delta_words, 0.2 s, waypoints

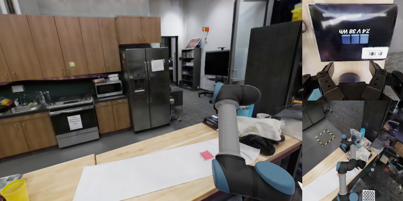R 614 569 1263, 16 98 7, -38 0 92, 70. Camera 677, -2 30 95, 100 6 0

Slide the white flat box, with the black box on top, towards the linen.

R right 12 down 7 away 7 tipaway 0 close 1
